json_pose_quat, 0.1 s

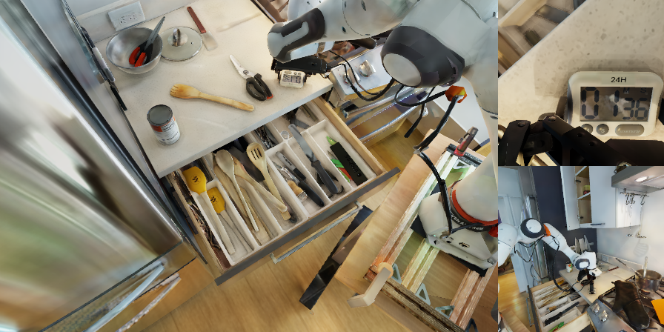R 617 -148 5, 0 0 -100, 86 51 0, 88. Camera 247 537 880, 28 -34 -90, -77 -63 0
{"arm": {"position": [0.617, -0.148, 0.005], "rotation": [0.001, -0.496, -0.868, 0.001], "gripper": 0.088}}

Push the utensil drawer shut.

{"arm": {"position": [0.608, -0.139, 0.055], "rotation": [0.000, -0.492, -0.870, 0.000]}}
